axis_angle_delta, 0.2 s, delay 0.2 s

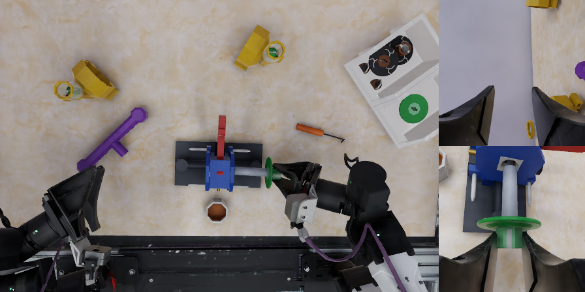R 259 -121 96, 17 89 -42, 96 -5 28, 28. L 281 234 203, 52 -85 -11, -19 1 -98, 45. Camera 401 23 783, -11 -3 -99, 0 -100 3

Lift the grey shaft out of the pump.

right position: -0.1 1.1 -0.1; rotation: 0.09 0.99 0.08 0.4; gripper: 0.0
left position: 0.0 0.0 0.0; rotation: 0.25 -0.33 -0.91 0.1; gripper: 4.5
